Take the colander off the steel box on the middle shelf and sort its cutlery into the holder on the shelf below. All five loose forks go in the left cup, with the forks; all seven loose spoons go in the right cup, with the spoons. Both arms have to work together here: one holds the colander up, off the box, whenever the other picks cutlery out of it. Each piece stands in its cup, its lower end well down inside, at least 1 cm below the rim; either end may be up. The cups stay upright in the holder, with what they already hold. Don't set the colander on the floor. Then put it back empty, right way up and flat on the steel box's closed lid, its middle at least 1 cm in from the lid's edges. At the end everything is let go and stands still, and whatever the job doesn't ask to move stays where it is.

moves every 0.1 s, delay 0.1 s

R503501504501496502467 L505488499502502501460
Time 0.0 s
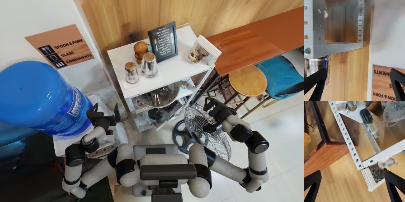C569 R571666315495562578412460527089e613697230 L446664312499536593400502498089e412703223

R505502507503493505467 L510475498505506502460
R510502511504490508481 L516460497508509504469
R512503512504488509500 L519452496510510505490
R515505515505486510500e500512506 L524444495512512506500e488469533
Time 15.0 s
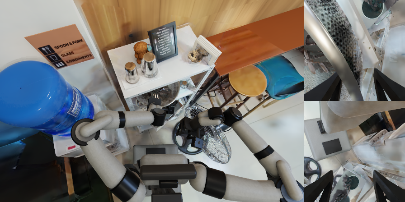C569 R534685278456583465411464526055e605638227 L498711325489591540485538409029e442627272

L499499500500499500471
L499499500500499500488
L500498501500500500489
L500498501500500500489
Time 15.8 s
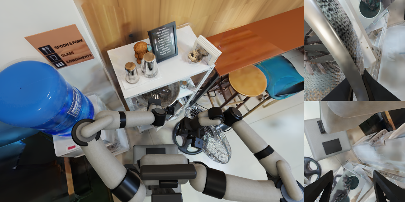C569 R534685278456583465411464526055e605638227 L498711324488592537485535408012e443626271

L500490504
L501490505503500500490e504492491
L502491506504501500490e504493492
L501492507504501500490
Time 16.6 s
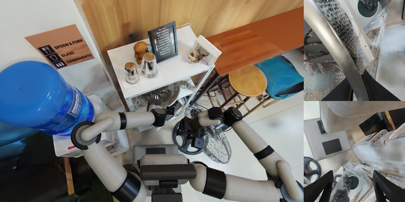C569 R534685278456583465411464526055e605638227 L498710323488592536486535407012e444624269

L501495504
L501498502
L500498502
L500499501
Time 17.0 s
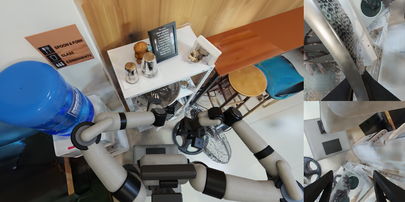C569 R534685278456583465411464526055e605638227 L498709324488592538485537408012e444624269

hold
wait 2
L503500502500502500490
L507500504500505500490
L510500505500508500490
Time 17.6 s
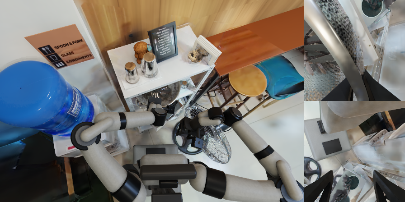C569 R534685278456583465411464526055e605638227 L499708325489591539484537409012e444624269

L510501504499509500490
L509501503499510500490
L508499504499511501490
L506498502499512501490
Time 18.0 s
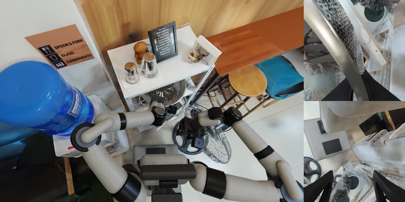C569 R534685278456583465411464526055e605638227 L503708328495591540471537412012e444623267

L504497502500513500490
L500496498500515500490
L497496493499517500490
L493497487499519500490
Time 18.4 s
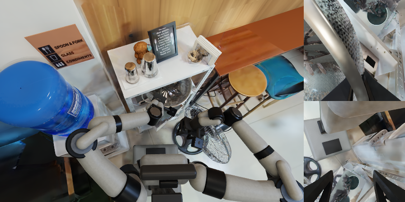C569 R534685278456583465411464526055e605638227 L505706328505591541450538422012e440622260

L490499485499520500490
L488503484499520500490e483502470
L489506483499520500490e486503474
L491512483500520500490
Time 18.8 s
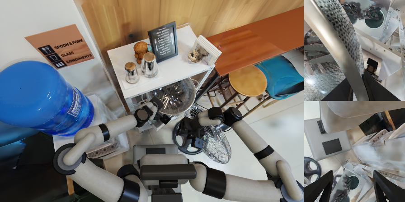C569 R534685278456583465411464526055e605638227 L502706322515592537430536438012e434623251

L493515486500520499490
L493527481498520499490
L493536477498519498490
R494505501499500499500 L490543472497516498490
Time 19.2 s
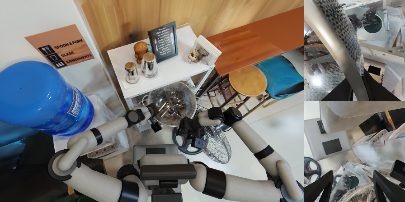C569 R534685278456583465411464526055e605638227 L499714316525591532414537464012e430626247

R488511502498500498500 L490545470497513498490
R481519503497500497500e495494522 L489544468497508498490
R477523504496500497500e494492527 L489543465497505498490
R475526509499500493500 L490542465497503498490
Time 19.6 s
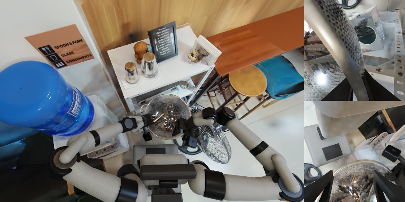C569 R528693278457581460411468532055e604637235 L492733304531591526409536480012e427631249

R470530507498501494500 L488541468e483522505
R469541504496502494500 L487541468e480527505
R467546502495502494500 L486544464496496498490
R467550501495502494500 L486544466496495498490
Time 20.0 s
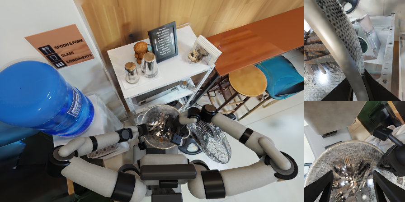C569 R517705281462584461410476536055e601635249 L486747296531591527409536481012e422637250

R469551501495502494500 L488543468497494497490
R473553503496502494500e475511560 L486545470497492497490e481539505
R475554506497503494500e472516557 L486547470496491498490
R477555506498502494500 L489547471496491497490
